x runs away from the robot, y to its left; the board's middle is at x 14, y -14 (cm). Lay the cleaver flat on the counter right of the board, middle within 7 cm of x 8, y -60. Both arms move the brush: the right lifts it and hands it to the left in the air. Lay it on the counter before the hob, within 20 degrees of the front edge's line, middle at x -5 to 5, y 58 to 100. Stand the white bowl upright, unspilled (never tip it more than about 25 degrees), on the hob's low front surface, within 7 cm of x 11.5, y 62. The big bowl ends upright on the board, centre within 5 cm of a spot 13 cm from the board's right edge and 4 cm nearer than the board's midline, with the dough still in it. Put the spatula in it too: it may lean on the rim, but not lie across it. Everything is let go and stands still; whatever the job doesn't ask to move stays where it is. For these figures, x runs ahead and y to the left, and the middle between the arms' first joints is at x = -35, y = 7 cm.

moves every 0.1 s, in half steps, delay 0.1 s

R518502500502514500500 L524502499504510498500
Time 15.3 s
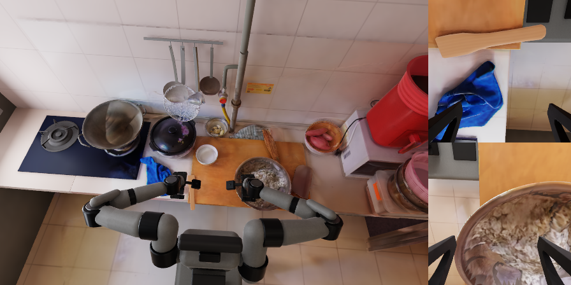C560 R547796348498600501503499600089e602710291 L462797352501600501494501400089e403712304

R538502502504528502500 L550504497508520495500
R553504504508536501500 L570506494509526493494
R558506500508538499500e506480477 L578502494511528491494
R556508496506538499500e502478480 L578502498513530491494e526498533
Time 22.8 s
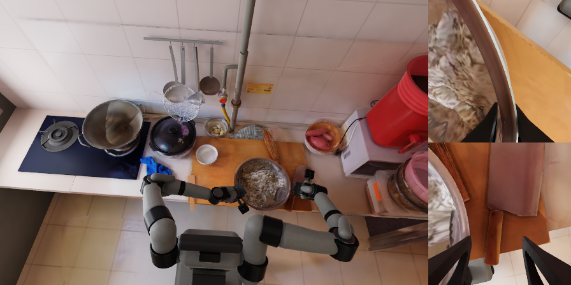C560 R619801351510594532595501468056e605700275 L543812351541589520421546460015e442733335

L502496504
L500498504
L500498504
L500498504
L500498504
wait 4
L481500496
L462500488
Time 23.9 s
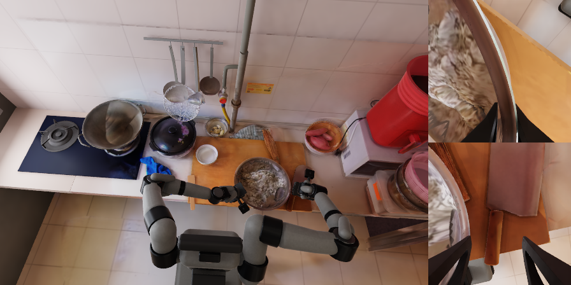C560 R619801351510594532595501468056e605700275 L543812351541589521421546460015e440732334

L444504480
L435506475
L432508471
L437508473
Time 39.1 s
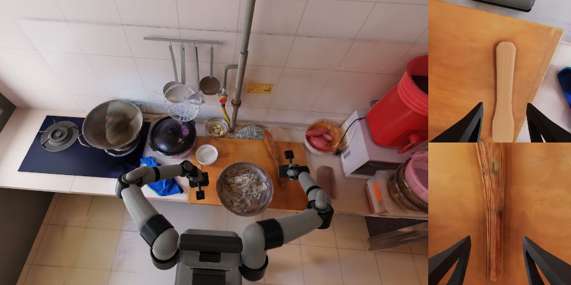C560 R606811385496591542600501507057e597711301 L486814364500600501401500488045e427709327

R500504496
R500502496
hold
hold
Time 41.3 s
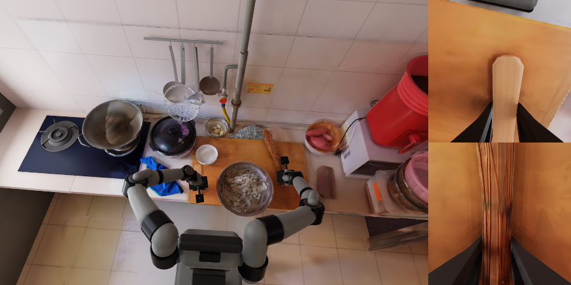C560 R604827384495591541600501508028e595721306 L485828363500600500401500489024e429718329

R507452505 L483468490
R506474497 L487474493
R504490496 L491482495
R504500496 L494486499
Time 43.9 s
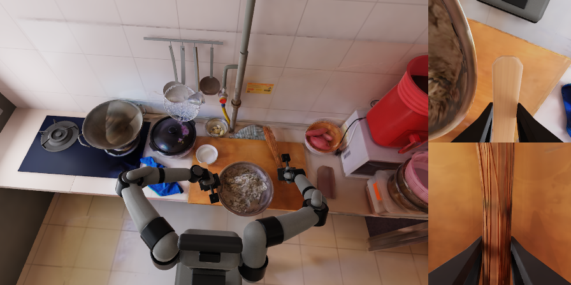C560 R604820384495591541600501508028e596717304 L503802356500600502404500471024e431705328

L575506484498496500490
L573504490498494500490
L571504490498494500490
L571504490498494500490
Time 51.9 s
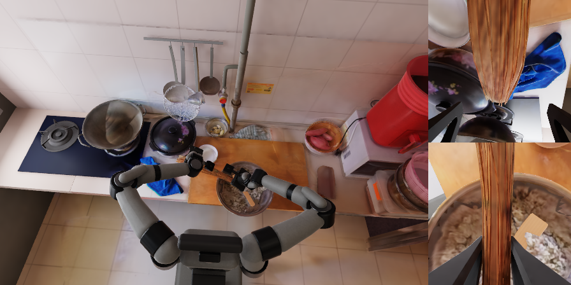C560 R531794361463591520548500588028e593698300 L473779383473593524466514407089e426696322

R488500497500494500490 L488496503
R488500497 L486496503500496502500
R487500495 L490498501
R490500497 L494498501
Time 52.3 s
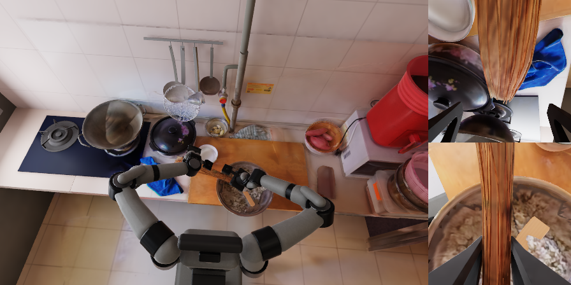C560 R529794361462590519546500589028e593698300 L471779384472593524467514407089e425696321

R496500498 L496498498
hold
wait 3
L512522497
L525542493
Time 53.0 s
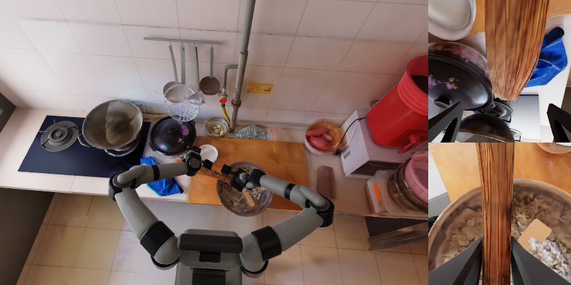C560 R529794361462591519545500589028e592698301 L471779384471593524468515406089e426696322

L525536491
L527532491
L522528498502502500500
L528532495
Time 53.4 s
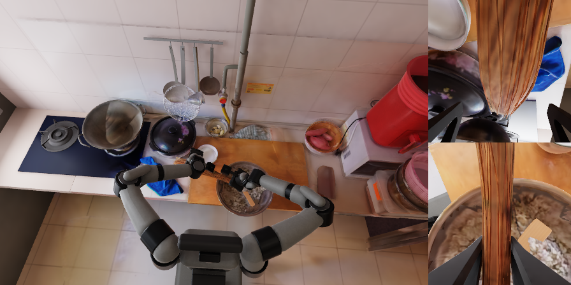C560 R528794361462591519545500589028e592698301 L475786383471593524468514406089e429700326

L521526494
L516518498
L512516499
L514516497
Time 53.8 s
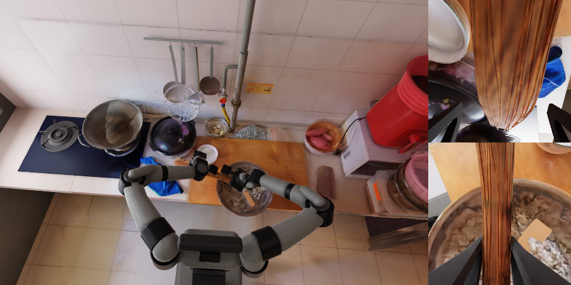C560 R528794361462591519545500589028e592698301 L478790381471593523467513406089e431703328

L512514497
L512510501
L506508501
L506508499
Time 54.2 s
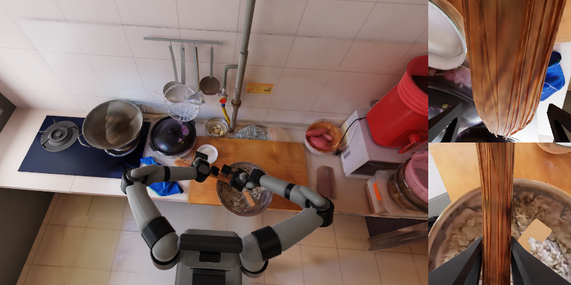C560 R528794361462591519545500589028e592698301 L480792381471593523467513406089e432705329

L508510499
L510512499
L508508499502502500460
L504504502502502500460
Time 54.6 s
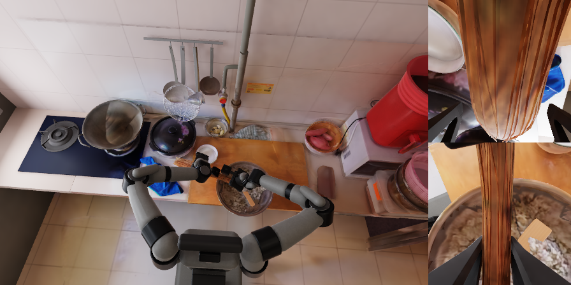C560 R528794361462591519545500589028e592698301 L481793381471593523467513406082e433705330

L504502502500502500460
L504502500500502498460
L502500500500500498460
L504502500500500500460
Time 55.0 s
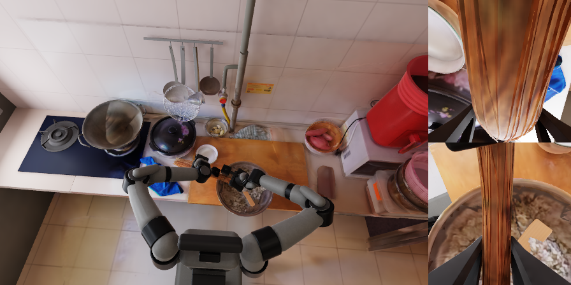C560 R528794361462591519545500589028e592698301 L481793381471593524467513407058e433706330

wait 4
R498500500500498500533
R500500500500498500533
R500500500500500500528
R500500500500500500508
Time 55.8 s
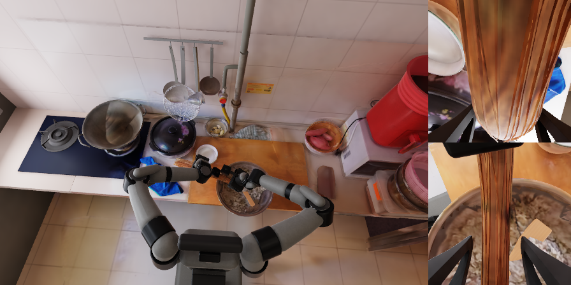C560 R528794361462591519545500589059e592698301 L481794380471593523467513407058e433706330

L498496502
L498498502
hold
R510480495
R519458492
R529442489
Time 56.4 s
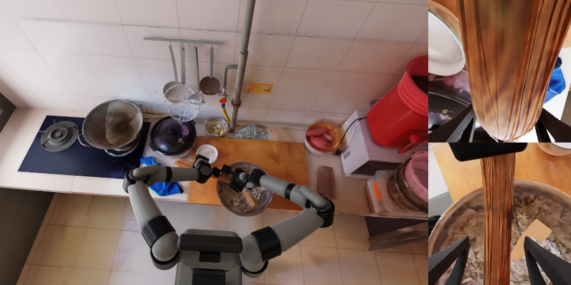C560 R529790360461590519544500590060e593696298 L481794380471593523467513407058e433706330

R537442488
R539460470505492493500
R543478455512484485500
R540504445514480484500 L476500499
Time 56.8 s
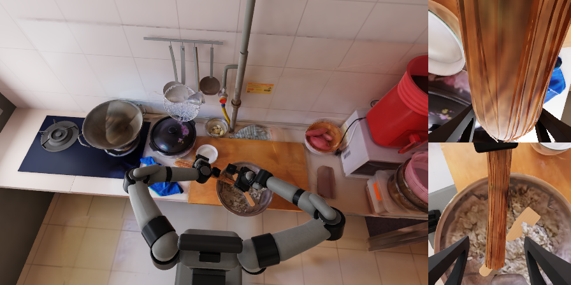C560 R537782354465592520538494592060e594689287 L481794380471593523467513407058e432706329

R535514450516478484500 L451500497
R535526448514478482500 L431502497502498500490
R531526450514478484500 L429504496502498498490
R533526454516478484500 L431504495502498498490
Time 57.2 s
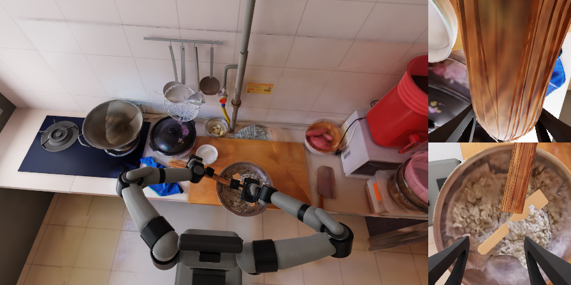C560 R543787344473593525521480596060e595688275 L470794380471593524468514406058e426704325

R533528454518480484500 L429506496
R531526454518480484500 L431510493502498500490
R531524456518478484500 L431510493
R532524458518478484500 L433512491500498498490
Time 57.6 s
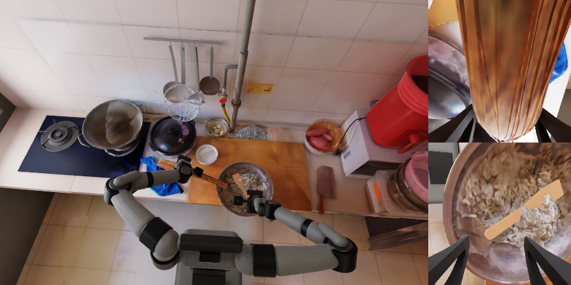C560 R551794333480593532502468595060e595688265 L455795380470592524470515406058e418702318

R531526456518480484500 L433512493
R531526456518480484496e502518443 L433514493500498500490
R531526456518478484500e501522439 L431516493502498500490
R527530453511484489500 L429516496
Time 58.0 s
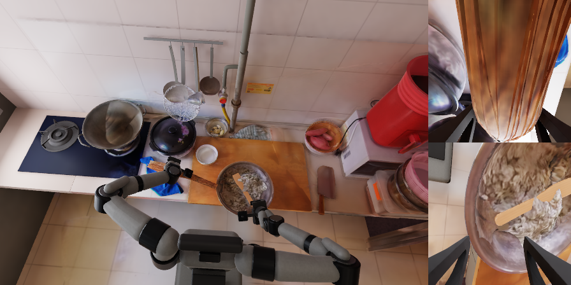C560 R557798326486590542480456588056e595690256 L442797379471593524472516405058e413701311

R523528455509488491500 L427516494500496500490
R511516473506494495500 L427516494
R506510483 L429516494502498498490
R500504496 L429516494502496500490
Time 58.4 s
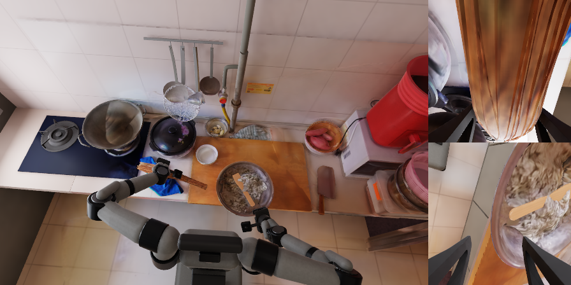C560 R560801320487588545474453584056e595691251 L430800378471593524474516405058e409701306

L429516494
L433516495502498500490
L431514495
L429514496502498498490
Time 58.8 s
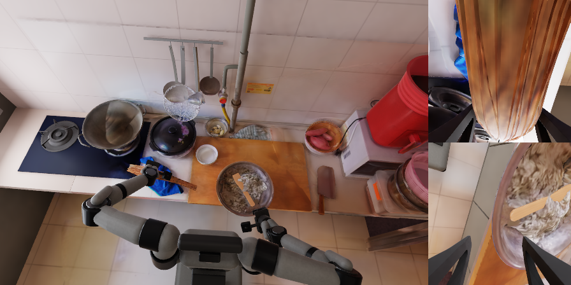C560 R560802320487588545474453584056e595691251 L416803377470592524476517404058e406701301

L429512498502498498490
L429514494500496500490
L431514493
L435516495502498498490
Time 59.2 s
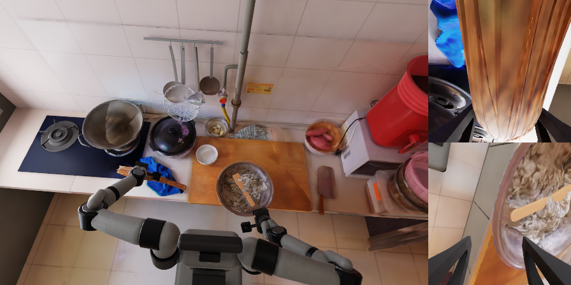C560 R560802320486588545474453584056e595691251 L400806376470592523478517404058e404701298

L433514495
L431516493502496500490
L431516493
L435516493
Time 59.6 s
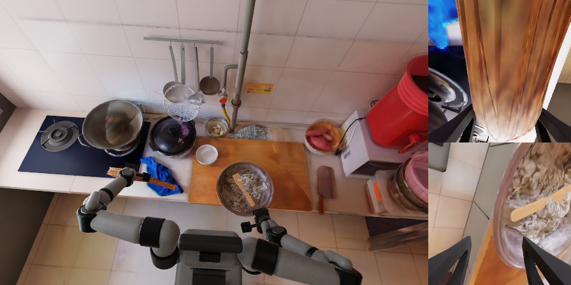C560 R560802320486588545474453584056e595691251 L386808376469592524481519404058e403703298

L433516493500498498490
L431514493
Re505494510 L433516493502496500490
Re505494510 L437518493
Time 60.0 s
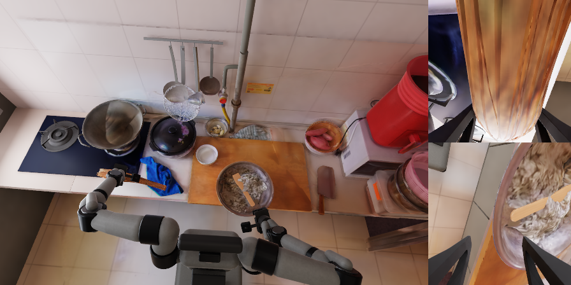C560 R560802320486588545474453585056e595691251 L373810375469592524483519403058e403705298

Re505494510 L437518493500498498490
Re505494510 L437518497
Re505494510 L441518498502500498490
Re505494510 L441522494
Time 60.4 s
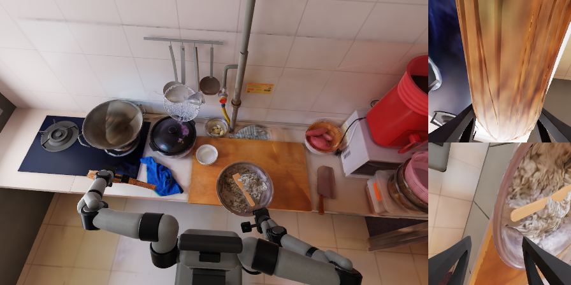C560 R560802320487588545474453585056e595691251 L356812374469592524485520403058e402711301

Re505494510 L441524492500498498490
Re505494510 L455538495
Re505494510 L474554497500498498490
Re505494510 L498548498
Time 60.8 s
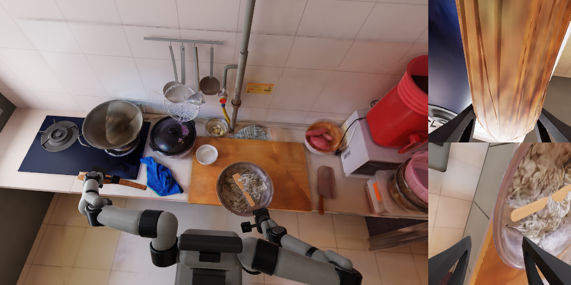C560 R560802320487588545474453585056e595691251 L344817373467591524488521403058e403718306

Re505494511 L510546499
Re505494511 L508538503
Re505494511 L506538501
Re505494511 L510536499
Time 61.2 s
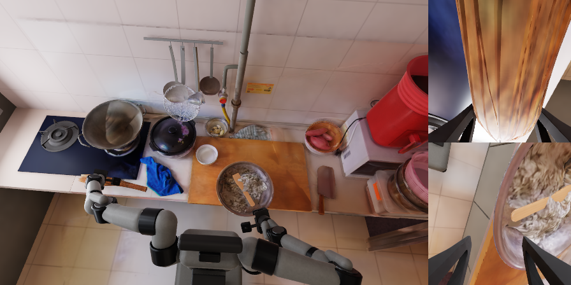C560 R560802320486589545474453585056e595691251 L344825373468592524488521403058e404725309

Re505494511 L510528501
Re505494511 L508522501
Re505494511 L506518501
Re505494511 L506518501
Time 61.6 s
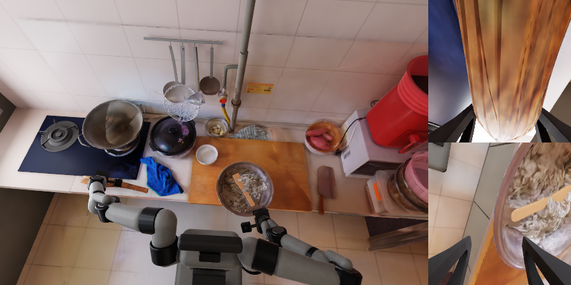C560 R560802320486589545474453585056e595691251 L345829373468592523488521403058e406728310

Re505494511 L506516501
Re505494511 L506516501
Re505494511 L506516501
Re505494511 L508516499e498512496
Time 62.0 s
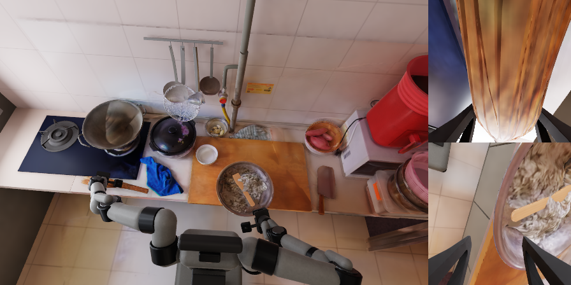C560 R560802320486589545474453585056e595691251 L345831373468592523488521403058e406730311

Re505494511 L508510499e495506494
Re505494511 L506506497
Re505494511
Re505494511
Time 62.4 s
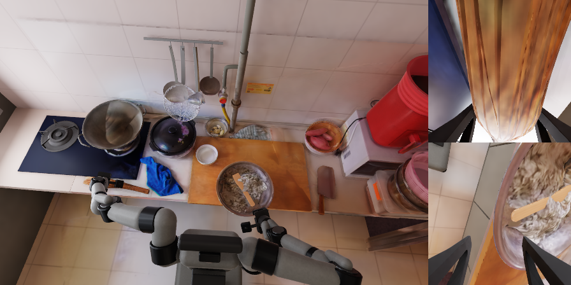C560 R560802320486589545474453585056e595691251 L346832373469592524488521403058e406732311

hold
hold
L502502500500500500518
L502502502500500500518
L502502502500500500517
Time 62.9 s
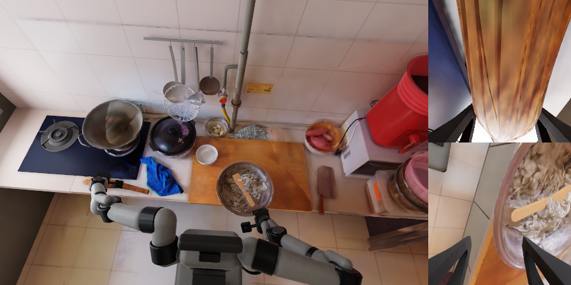C560 R560802320486589545474453585056e595691251 L346832373469592524488521403072e406732311

hold
hold
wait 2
L502476500
L502450500
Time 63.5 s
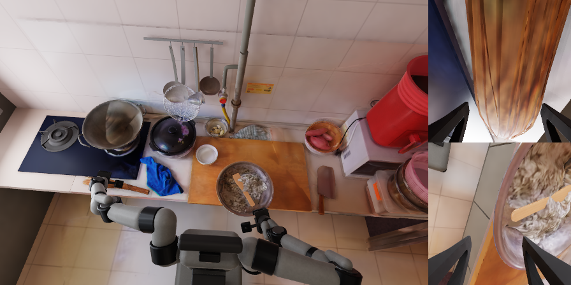C560 R560802320486589545474453585056e595691251 L346832373469592524487521403075e405729310

L513430507
L515422510502498500500
L541442512502498496500
L556460512502498496500
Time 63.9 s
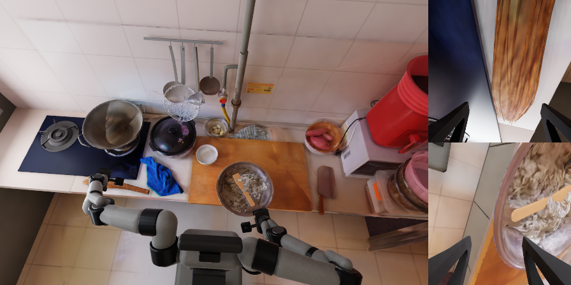C560 R560802320486589545474453585056e595691251 L350821374470592524487521403075e403720306

L566472513499500494494
L566474513499500494494
L562474511500498496494
L563478509500498496500
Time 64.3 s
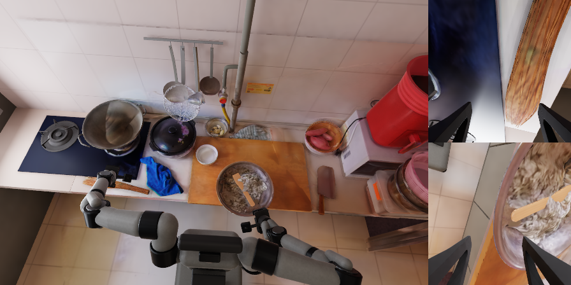C560 R560802320486589545474453585056e595691251 L366816376473593523488521403069e402712302

L568482511499500494500
L568484511
L566486511498498496500
L569488509497498494500
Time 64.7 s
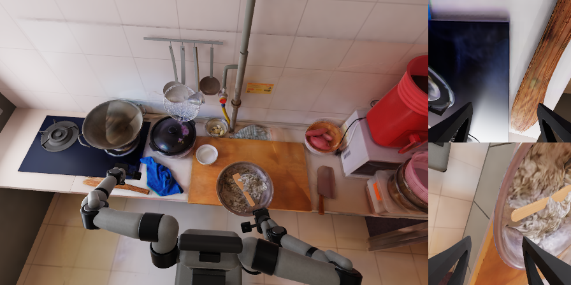C560 R560802320486589545474453585056e595691251 L378814378475594523488521403068e403709301

L570488511499500494495
L576492512499500494495
L576492512497500494500
L578492512497500494500
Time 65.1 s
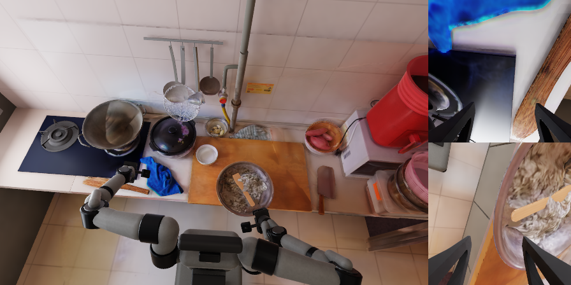C560 R560802320486589545474453585056e595691251 L393812380478595522490520403063e403707301

L576492512499500494500
L576492512497502494500
L576492510497502494495
L578492512499500494495
